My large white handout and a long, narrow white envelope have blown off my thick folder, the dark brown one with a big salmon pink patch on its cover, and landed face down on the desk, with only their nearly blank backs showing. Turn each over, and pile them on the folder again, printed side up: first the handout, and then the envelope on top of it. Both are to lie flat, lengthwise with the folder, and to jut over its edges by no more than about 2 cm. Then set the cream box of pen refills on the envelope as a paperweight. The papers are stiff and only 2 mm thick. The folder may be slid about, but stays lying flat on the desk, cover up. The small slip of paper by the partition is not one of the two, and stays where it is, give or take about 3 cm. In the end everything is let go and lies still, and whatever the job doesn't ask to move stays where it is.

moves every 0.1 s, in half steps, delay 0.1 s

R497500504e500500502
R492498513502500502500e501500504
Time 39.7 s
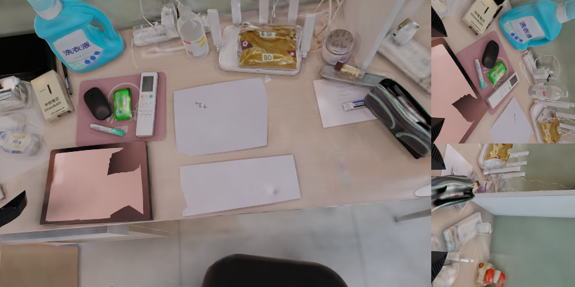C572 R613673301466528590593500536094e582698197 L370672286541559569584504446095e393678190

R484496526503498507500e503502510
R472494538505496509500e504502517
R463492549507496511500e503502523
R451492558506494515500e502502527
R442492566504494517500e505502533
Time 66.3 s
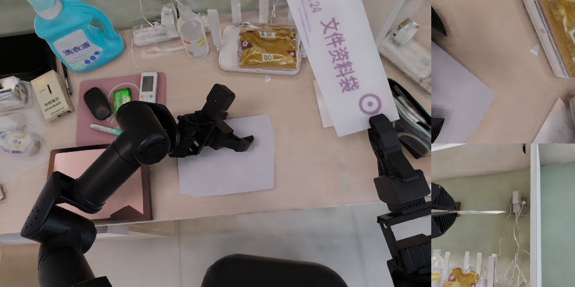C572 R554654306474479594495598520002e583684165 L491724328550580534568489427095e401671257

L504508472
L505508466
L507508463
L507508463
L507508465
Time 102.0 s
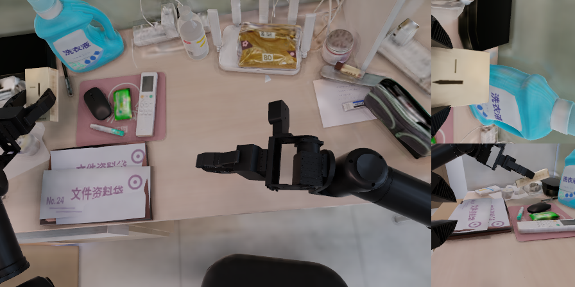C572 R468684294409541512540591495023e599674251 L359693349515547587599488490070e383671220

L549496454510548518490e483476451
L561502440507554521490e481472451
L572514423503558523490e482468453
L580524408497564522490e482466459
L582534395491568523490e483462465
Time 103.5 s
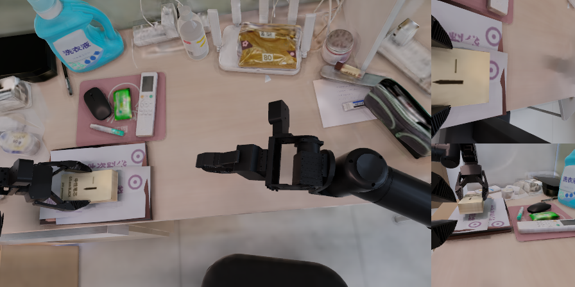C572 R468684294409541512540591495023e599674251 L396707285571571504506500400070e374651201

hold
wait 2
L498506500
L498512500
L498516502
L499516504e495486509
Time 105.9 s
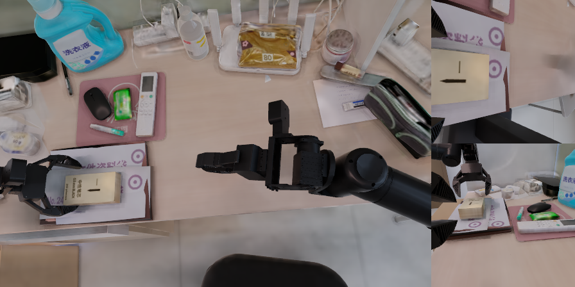C572 R468684294409541512540591495023e599674251 L393705285571570503505500400095e372648203

hold
hold
hold
hold
L492488501500496498500e501496496
L467452505501484490500e500488488
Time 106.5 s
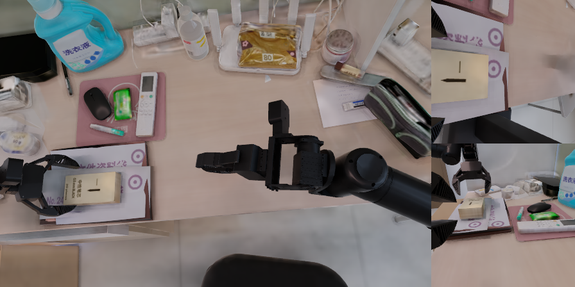C572 R468684294409541512540591495023e599674251 L392703285571570504505500400095e372646203

L441414506501474482500e497476481
L425390503501468480500e497468477
L431392500503472482500e497468479
L454424497504482488500e498478486
L478470497503492496500e499490494
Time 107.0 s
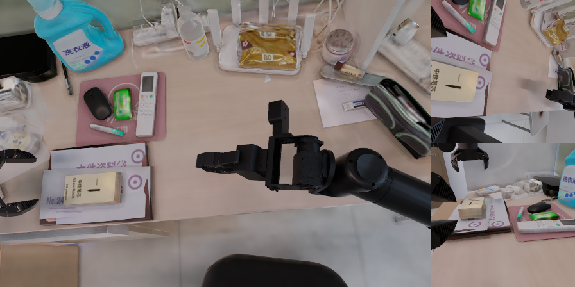C572 R468684294409541512540591495023e599674251 L380681286579558520525500403095e371640199

L492496497
L498502500
L498500500
hold
hold
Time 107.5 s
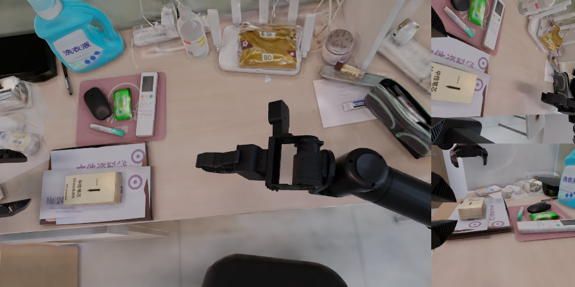C572 R468684294409541512540591495023e599674251 L378678286579558522527500404095e371639198

hold
hold
hold
hold
hold
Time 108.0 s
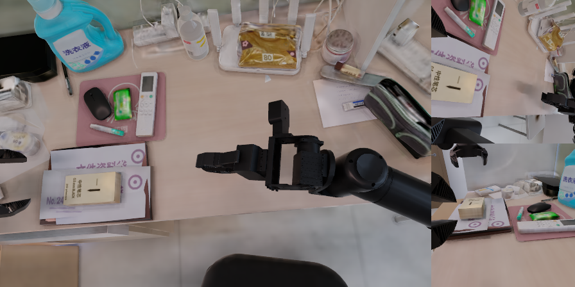C572 R468684294409541512540591495023e599674251 L378678286579558523527500404095e371639198

hold
hold
hold
hold
hold
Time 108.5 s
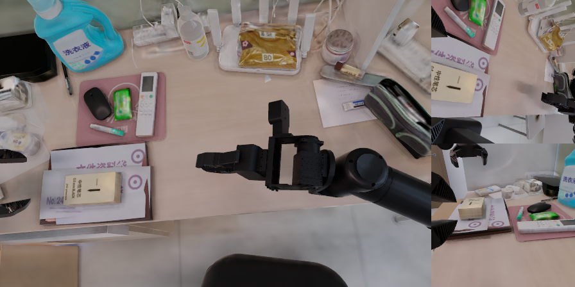C572 R468684294409541512540591495023e599674251 L378678286579558523527500404095e371639198

done
